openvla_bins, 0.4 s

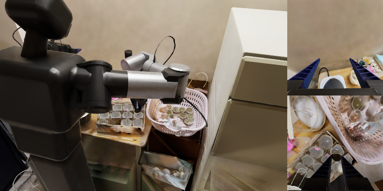R -29 75 1124, 5 75 66, 70 44 -56, 31. L -421 -285 1282, 41 -30 86, 91 24 -35, 103. Camera 840, 0 -78 -62

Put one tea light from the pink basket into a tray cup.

128 135 133 128 128 128 38 128 128 128 128 128 128 254
